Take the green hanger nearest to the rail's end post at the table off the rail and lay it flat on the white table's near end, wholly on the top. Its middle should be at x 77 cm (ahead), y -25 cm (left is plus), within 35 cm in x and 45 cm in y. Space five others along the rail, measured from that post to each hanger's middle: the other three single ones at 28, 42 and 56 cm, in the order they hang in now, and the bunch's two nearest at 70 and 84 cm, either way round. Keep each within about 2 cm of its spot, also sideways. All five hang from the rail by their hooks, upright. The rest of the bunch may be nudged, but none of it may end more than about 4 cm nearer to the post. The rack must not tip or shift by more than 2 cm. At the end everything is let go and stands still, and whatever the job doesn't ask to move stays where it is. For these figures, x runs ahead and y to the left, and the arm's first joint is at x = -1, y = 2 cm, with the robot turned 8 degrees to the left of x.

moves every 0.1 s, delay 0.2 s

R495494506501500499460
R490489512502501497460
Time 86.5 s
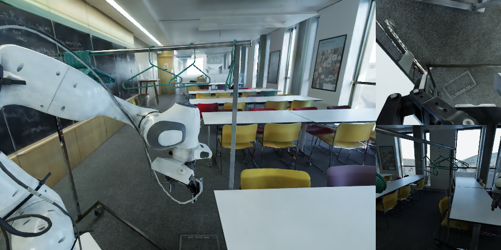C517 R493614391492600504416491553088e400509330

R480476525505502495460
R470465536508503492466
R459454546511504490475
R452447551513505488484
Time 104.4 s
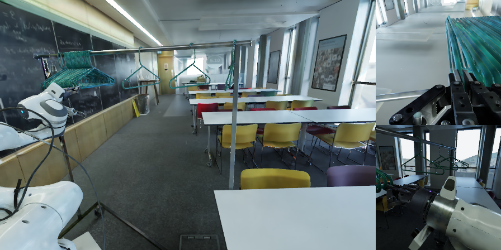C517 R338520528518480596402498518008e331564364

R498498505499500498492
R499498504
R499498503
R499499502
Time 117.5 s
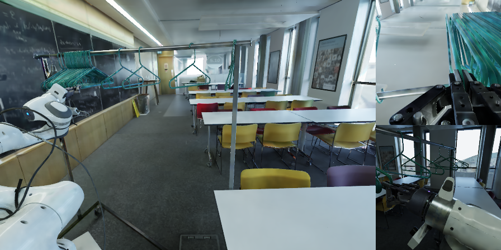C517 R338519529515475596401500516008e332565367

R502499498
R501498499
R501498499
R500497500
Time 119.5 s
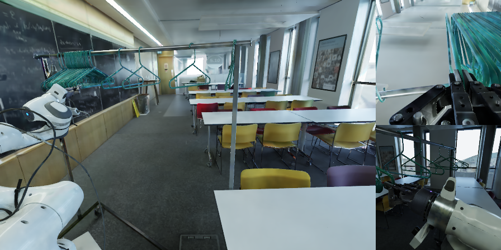C517 R339519528516475596401500516008e331565366

hold
hold
hold
hold
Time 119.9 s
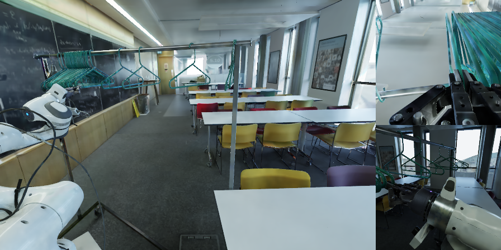C517 R339519528515475596401500516008e331565366

hold
hold
hold
hold
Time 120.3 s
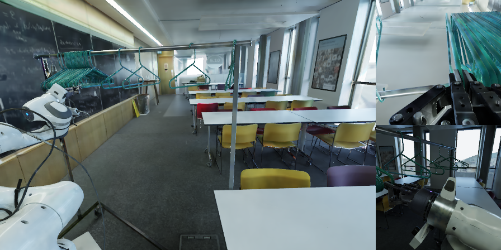C517 R339519528515475596401500516008e331565366

hold
hold
hold
hold
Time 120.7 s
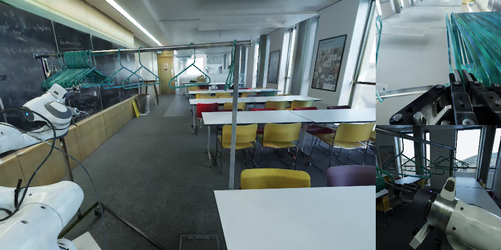C517 R339519528515475596401500516008e331565366

hold
hold
hold
hold
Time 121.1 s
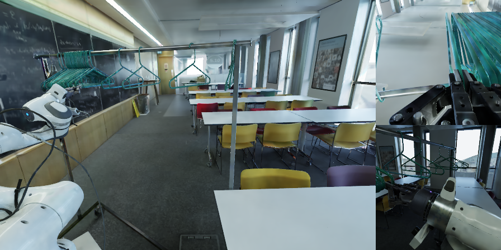C517 R339519528515475596401500516008e331565366

hold
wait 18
R509500497500503501492
R518500493500506501492
R529500489500509502492
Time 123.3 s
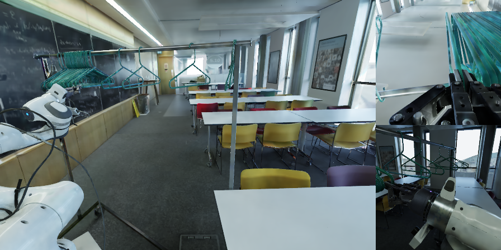C517 R339519528516475596401500516008e331566367

R538502485501511503492
R534505484501510503492
R528508485501508502492
R517507487500505501492
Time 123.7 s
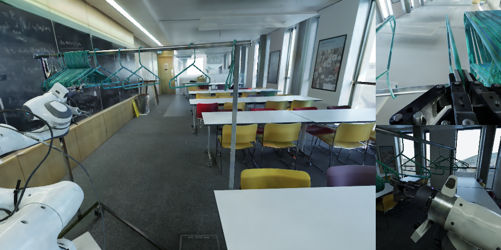C517 R346518527524475594403497524008e331568366

R510506490
R506503491
R504502492
R504502492
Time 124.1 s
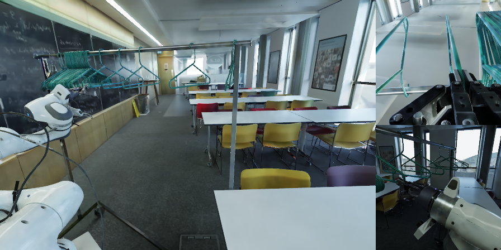C517 R351520526529475593404496529008e330571366

R503502493
R503502494
R502502496
R501501498
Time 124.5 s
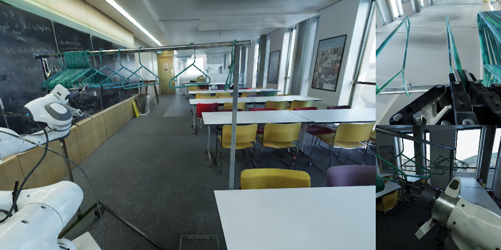C517 R352520525529475592404495529008e329571365

hold
hold
hold
hold
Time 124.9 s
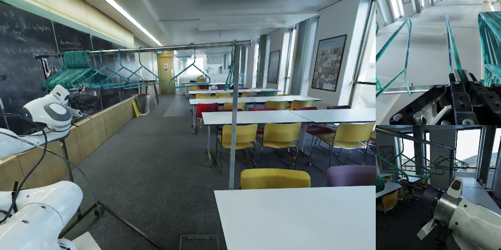C517 R352520524530476592405495530008e329571363

R499500500500500499522
R498500498500500499522
R498500497500500499521
R498501495500500499513
R495504487
